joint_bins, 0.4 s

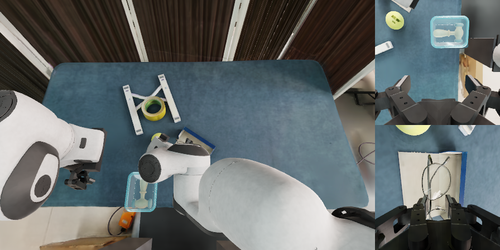R joints 25 11 9 -142 -60 148 -13, 427 -12 84, 38 -26 -89, 74 -49 46, 27. L joints 0 -41 -1 -154 -1 112 44, 327 242 305, 0 0 -100, -100 0 0, 85. Camera 208 -24 870, 39 1 -92, 2 -100 0

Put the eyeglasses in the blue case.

128 127 129 128 128 127 129 0 128 128 128 128 128 128 128 255
